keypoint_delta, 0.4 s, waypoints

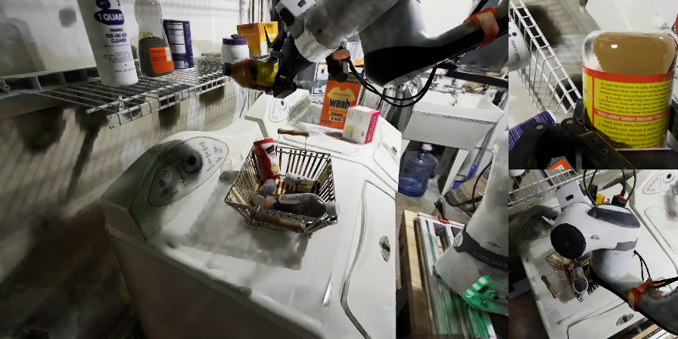R 43 126 652, -40 58 71, 7 79 -60, 68. Camera 456, 2 52 85, 100 -5 0

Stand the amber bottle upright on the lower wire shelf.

R448478512492490486439413532
